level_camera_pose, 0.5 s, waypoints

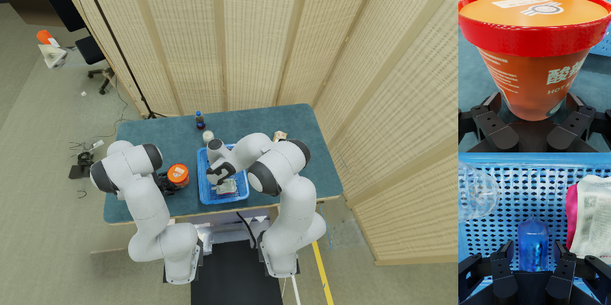R -78 1168 519, 0 100 -1, 13 -1 -99, 53. L -327 1184 473, 78 50 39, 44 0 -90, 85. Camera 1205, -1 87 49, 100 1 0
R481792380500600499513499401053 L418796368578550539544500410085

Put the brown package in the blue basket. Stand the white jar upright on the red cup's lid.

R481772380500600500513500401053 L408783363578550538544500410085
